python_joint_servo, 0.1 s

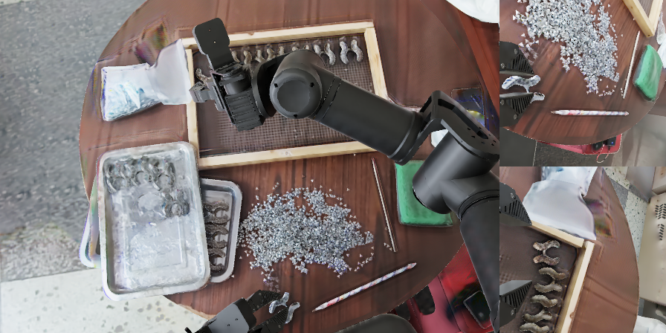R joints -58 -22 56 -76 -100 44 -60, 627 -68 92, 56 4 -83, 8 -100 0, 70. L joints 11 52 -40 -145 7 46 -27, 179 -14 19, 12 -71 -69, -99 -17 0, 23. Camera 165 46 1031, 27 -11 -96, -37 -93 0
right.servo_j([-1.019, -0.379, 0.981, -1.330, -1.741, 0.770, -1.051])
right.gripper.move(0.070)
left.servo_j([0.192, 0.907, -0.705, -2.532, 0.120, 0.805, -0.467])
left.gripper.move(0.023)

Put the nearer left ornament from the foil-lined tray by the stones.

left.servo_j([0.184, 0.907, -0.708, -2.546, 0.116, 0.820, -0.463])
left.gripper.move(0.028)
